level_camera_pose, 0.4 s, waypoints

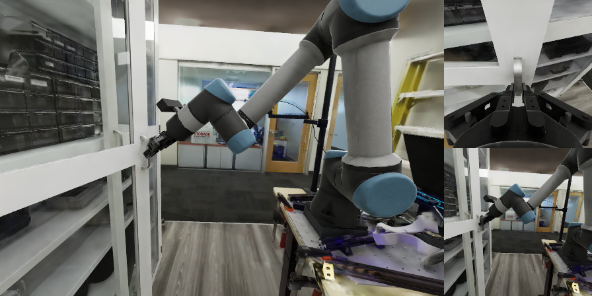R -211 136 538, -74 65 19, 26 0 97, 13. Camera 121, 1 20 98, 100 -6 0
R447534384426565519526500597013

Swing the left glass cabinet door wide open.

R453533382427565523530500596000
